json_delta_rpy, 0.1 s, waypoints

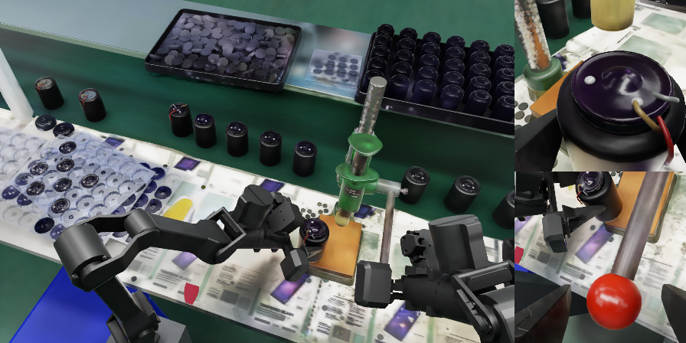R 162 -133 252, 38 48 -79, 37 -86 -35, 56. L 300 9 105, 51 -74 -44, -82 -57 0, 60. Camera -188 -36 891, 61 21 -77, 32 -95 0

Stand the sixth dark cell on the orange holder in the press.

{"right": {"position": {"x": 0.2, "y": -0.5, "z": 0.4}, "rotation": {"roll": 0.0, "pitch": 0.0, "yaw": -0.1}, "grip": 0.64}, "left": {"position": {"x": 9.3, "y": -12.8, "z": -5.0}, "rotation": {"roll": -0.1, "pitch": -0.2, "yaw": 0.4}, "grip": 0.52}}
